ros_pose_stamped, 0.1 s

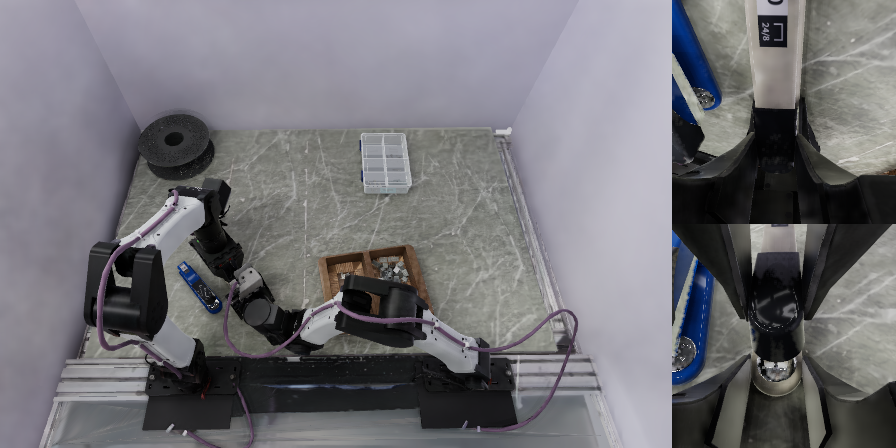R 206 221 18, 75 62 -24, 64 -77 2, 38. L 229 240 66, -4 -1 -100, 63 -77 -2, 27. Camera -177 12 962, 51 -2 -86, -2 -100 2
right_pose: {position: {x: 0.2058, y: 0.2210, z: 0.0180}, orientation: {x: -0.737, y: -0.274, z: -0.583, w: 0.204}}
right_gripper: {position: 0.0377}
left_pose: {position: {x: 0.2285, y: 0.2396, z: 0.0662}, orientation: {x: -0.942, y: -0.336, z: 0.020, w: 0.004}}
left_gripper: {position: 0.0274}

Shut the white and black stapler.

right_pose: {position: {x: 0.2050, y: 0.2232, z: 0.0192}, orientation: {x: -0.736, y: -0.269, z: -0.585, w: 0.209}}
right_gripper: {position: 0.0000}
left_pose: {position: {x: 0.2266, y: 0.2377, z: 0.0594}, orientation: {x: -0.940, y: -0.340, z: -0.009, w: 0.006}}
left_gripper: {position: 0.0159}
